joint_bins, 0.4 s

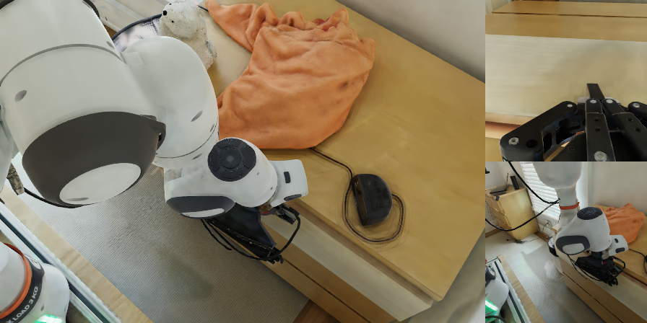R joints -33 34 10 -144 19 195 -48, 449 -224 -66, 26 -13 -96, -4 99 -15, 0. Camera 131 -400 912, 33 28 -90, 65 -76 0

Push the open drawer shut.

128 128 128 128 126 129 130 0
